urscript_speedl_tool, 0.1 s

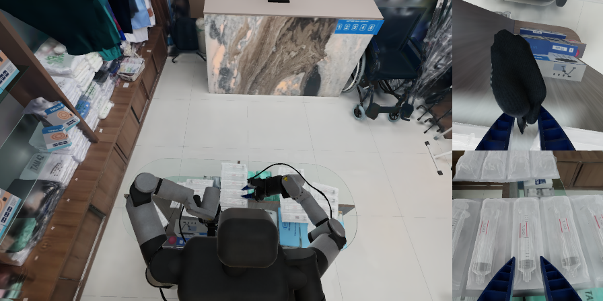R 109 1210 486, -76 64 6, 8 0 100, 29. L -51 1209 329, 0 100 0, -99 0 -12, 25. Camera 1227, 1 85 53, 100 -1 0

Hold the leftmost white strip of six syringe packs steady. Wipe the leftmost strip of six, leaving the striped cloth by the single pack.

speedl(in_tool([0.000, 0.000, 0.000, 0.00, 0.00, 0.00]), a=5) # right
rq_move(202) # right
speedl(in_tool([-0.001, 0.002, 0.003, 0.00, 0.00, 0.00]), a=5) # left
rq_move(230) # left
